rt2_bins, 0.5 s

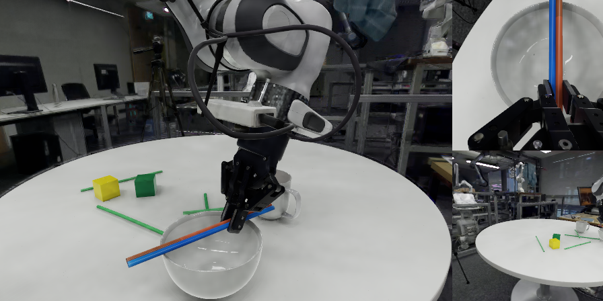R 403 -295 93, -38 23 -90, 50 87 1, 16. Camera 76 -451 317, 86 43 -28, 44 -90 -2

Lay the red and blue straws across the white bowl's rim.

0 128 128 128 128 128 128 209
